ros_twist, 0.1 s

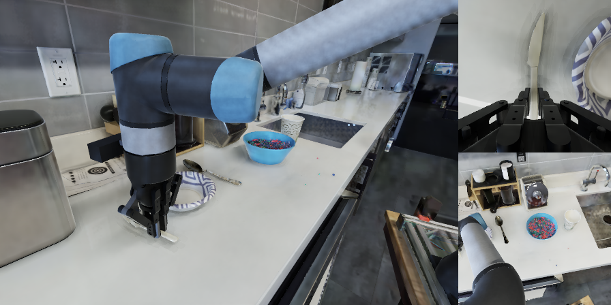R 595 239 188, 1 0 -100, 0 -100 0, 10. Camera 363 477 476, 36 -84 -41, -91 -41 5

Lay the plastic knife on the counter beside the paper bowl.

twist: {linear: {x: 0.001, y: 0.000, z: -0.016}, angular: {x: 0.00, y: 0.00, z: 0.00}}
gripper: {position: 0.003}
